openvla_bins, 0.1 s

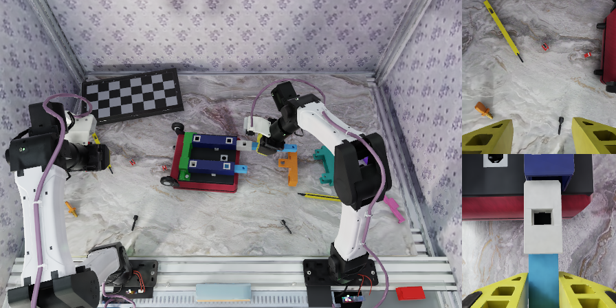R 90 -25 1009, -49 41 77, 9 -86 51, 19. L -342 10 801, -1 5 100, 100 -2 1, 41. Camera 953, 0 -50 -86

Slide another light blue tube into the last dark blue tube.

128 128 128 128 128 128 14 128 128 128 128 128 128 114
